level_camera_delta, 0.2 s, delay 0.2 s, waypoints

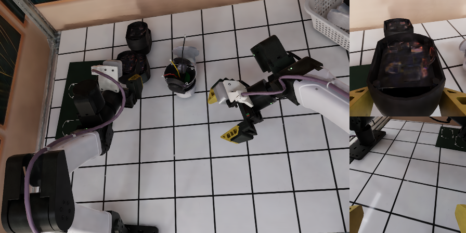R -44 733 295, -87 42 -24, -27 0 96, 89. L -301 777 456, 19 42 89, 98 1 -21, 58. Camera 877, -19 91 38, 98 20 0

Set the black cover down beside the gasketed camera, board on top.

R500500500500500501501 L521503457495523501483
